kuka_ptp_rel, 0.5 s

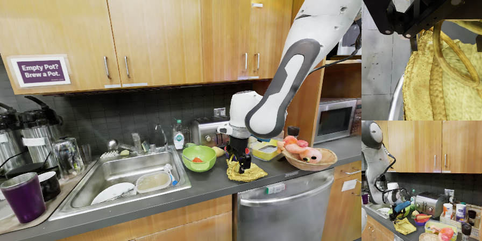R joints 21 11 -7 -147 -11 164 -51, 463 117 58, 12 -3 -99, 96 -25 12, 80. Camera 80 537 409, 90 -38 -21, -40 -91 -8

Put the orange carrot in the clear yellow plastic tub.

PTP_REL {A1 0.07, A2 -1.96, A3 0.07, A4 -0.39, A5 0.14, A6 -1.57, A7 -0.13}
GRIP(79.8)
